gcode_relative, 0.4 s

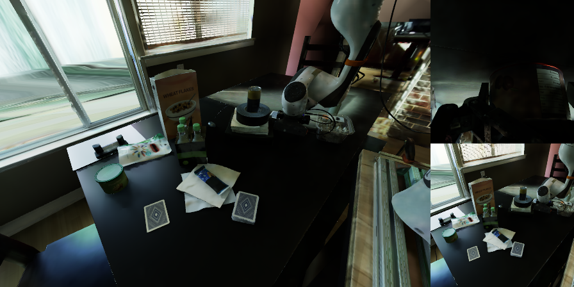R 409 -421 16, 8 -70 -71, 99 12 -1, 89. Camera 249 431 463, 51 -63 -59, -80 -60 -4

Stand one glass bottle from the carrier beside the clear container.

G91 G1 X-2.1 Y13.9 Z11.2 A0.0 B0.0 C0.0 S88.8
